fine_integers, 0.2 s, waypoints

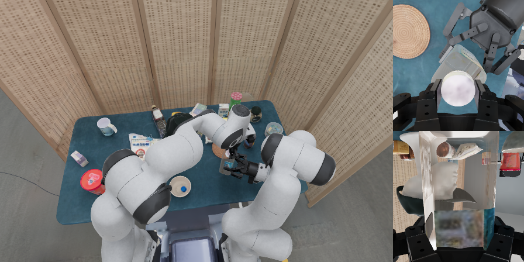R 383 -197 160, 31 95 -1, -95 31 1, 61. L 384 -193 262, 0 0 -100, -95 -31 0, 37. Camera -159 -26 1237, 57 0 -82, 1 -100 1
38260,-19718,15988,-9761,13496,9782,6061,38356,-19336,26155,-25447,18390,-42,3740

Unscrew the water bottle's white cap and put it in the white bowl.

38197,-19637,15990,-9759,13457,9810,2104,38268,-19473,26467,-29582,10442,-5,45
